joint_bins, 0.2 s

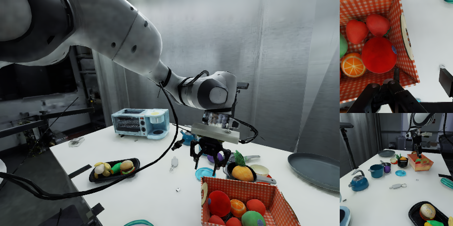R joints -25 22 6 -102 -4 108 -35, 532 -199 162, -27 7 -96, -28 95 15, 60. Camera 144 -400 515, 71 65 -29, 66 -75 -7

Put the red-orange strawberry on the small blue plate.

119 135 119 145 129 110 146 174
